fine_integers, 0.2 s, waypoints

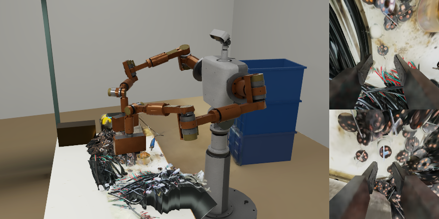R 538 -80 45, -1 0 -100, 94 33 -1, 20. L 592 225 49, 1 0 -100, -100 1 -1, 32. Camera 941 1674 878, -32 -88 -34, -94 34 0
53791,-8012,4451,-18143,-25496,56,2044,59233,22459,4863,-22065,22235,-33,3247

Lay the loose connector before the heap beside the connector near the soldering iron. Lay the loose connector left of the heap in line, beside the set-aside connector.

53690,-7745,3089,-18132,-25526,44,1105,59227,22441,4692,-24931,18965,-16,3128
